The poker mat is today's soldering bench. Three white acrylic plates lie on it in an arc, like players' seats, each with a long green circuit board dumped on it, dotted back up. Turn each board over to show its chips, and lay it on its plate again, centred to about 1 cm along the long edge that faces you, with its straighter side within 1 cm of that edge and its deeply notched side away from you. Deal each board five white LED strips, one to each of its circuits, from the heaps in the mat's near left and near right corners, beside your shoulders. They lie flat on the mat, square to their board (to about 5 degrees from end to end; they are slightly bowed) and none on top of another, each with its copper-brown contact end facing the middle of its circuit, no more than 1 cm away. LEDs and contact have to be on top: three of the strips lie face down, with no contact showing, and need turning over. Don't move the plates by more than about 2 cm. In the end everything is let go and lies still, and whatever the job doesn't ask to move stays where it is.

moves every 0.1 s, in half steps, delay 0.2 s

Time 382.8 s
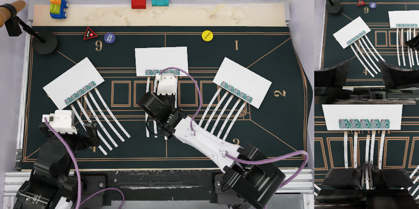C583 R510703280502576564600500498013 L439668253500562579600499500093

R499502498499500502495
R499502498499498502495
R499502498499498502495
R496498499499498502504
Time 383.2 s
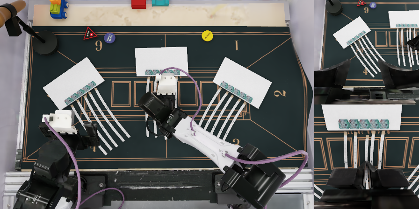C583 R510703280502576565600499498008 L439668253500562579600499500093

R494494500501498504500
R493486502
R491478504502498507500
R491466504503500505500
R493454502
R490450497501500502500
R487444494499500502500
R481446494
R473448500505500506500
R472452504506498508500
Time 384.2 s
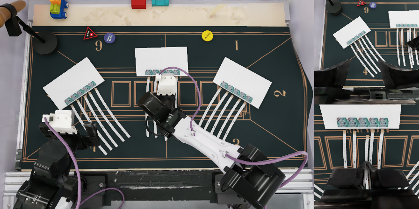C583 R511702279504578563600498497008 L439668253500562579600499500093

R477456508507500506500
R483458510507500506500
R485460510507500506500
R485462510507500506500
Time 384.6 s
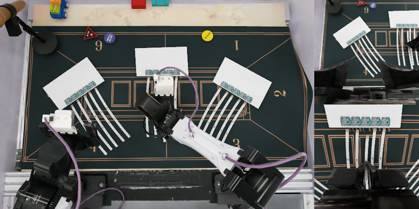C583 R509700278503578562600498498008 L439668253500562579600499500093

R485462508507500506500
R485464508507500506500
R490470507507500506500
R496476505505500504500
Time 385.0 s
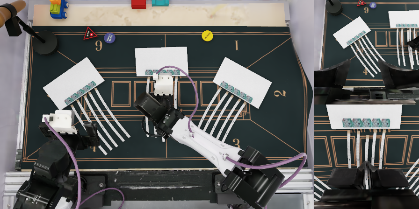C583 R508699278503578562600498498008 L439668253500562579600499500093

R500482506
R501488504
R501496502
hold
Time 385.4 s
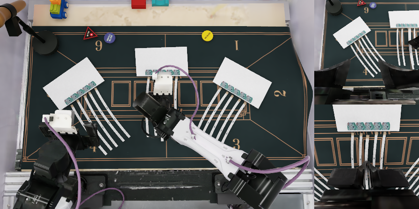C583 R507696279501577564600501498008 L439668253500562579600499500093

R503502503
R503502503
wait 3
R501504502
R501504504498500499500
R500516508
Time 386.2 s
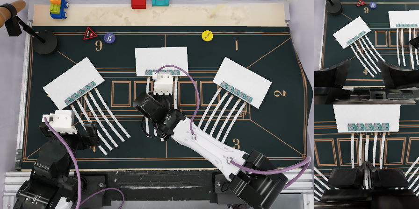C583 R507695279501577564600501498008 L439668253500562579600499500093

R500524513
R501528511
R500536513
R501542511
R504548509495498496500
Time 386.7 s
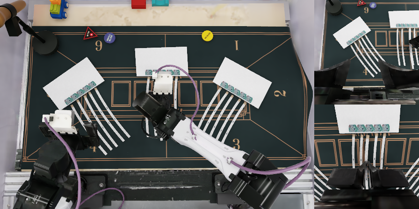C583 R506695279500576565600502498008 L439668253500562579600499500093

R508548509495498496500
R510544509493498496500
R512542510493498496500
R510542507492498493500
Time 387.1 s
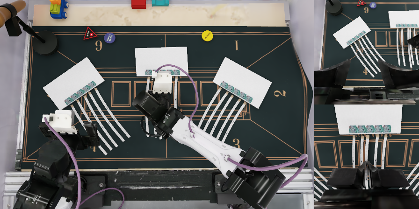C583 R506697280500576565600502498008 L439668253500562579600499500093

R507540504491498495500
R504536501493498496500
R502530501494498498500
R502528501494498498500
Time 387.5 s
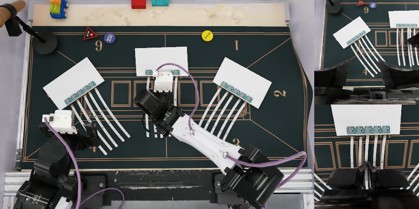C583 R507698282501576565600501497008 L439668253500562579600499500093

R502528501494498498500
R502526501494498498500
R500520500
R498508499
hold
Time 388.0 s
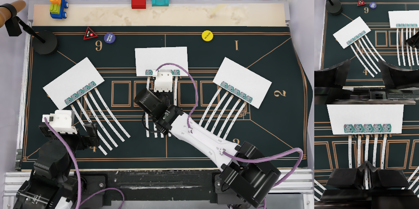C583 R508701282502577564600500497008 L439668253500562579600499500093

hold
hold
hold
hold
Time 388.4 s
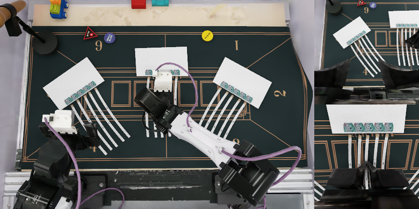C583 R507702282501578563600500498008 L439668253500562579600499500093

R500498500500500500514
R500498500500500500513
R502500501500500500510
hold
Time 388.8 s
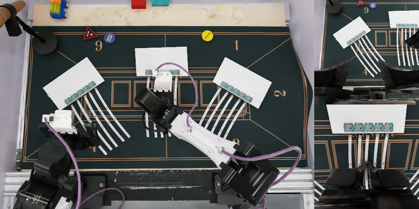C583 R507702282501578563600500498015 L439668253500562579600499500093

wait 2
R499494502
R497490503501500502500
R491476508505500506500
R486464511506500508500
R490446514508498509500
R494426515511496512500
R524404511510494509500
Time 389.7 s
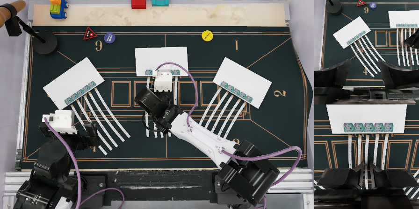C583 R507702282501578563600500498021 L439668253500562579600499500093

R554386507510494509500
R592386493507496504540
R622404475503496497540
R618434461498494493540
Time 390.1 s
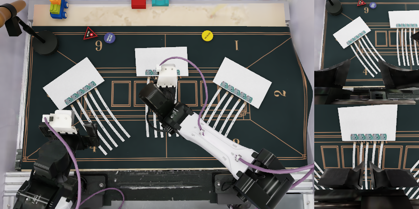C583 R508691285496574567600506500021 L439668253500562579600499500093

R605456456496492491535
R591470454496492491530
R564488460494492492515
R566490459496494493500
